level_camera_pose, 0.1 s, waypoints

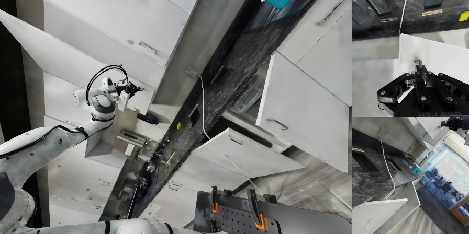R -264 -149 758, 23 52 82, -96 -1 28, 10. Camera 406, -39 21 90, 47 89 0
R434463440523552582404499528010

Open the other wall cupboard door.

R430461435524552582404500528039
